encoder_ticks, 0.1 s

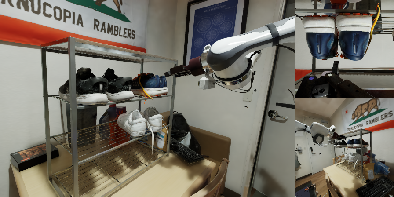R joints 20 -34 -27 -147 24 188 -39, 561 -128 540, 94 -2 -33, 2 100 0, 87. Camera 191 497 541, 62 -77 -16, -77 -63 6
2277,1666,1739,372,2317,4188,1610,87

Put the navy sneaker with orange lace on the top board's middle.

2330,1653,1689,357,2310,4230,1589,87
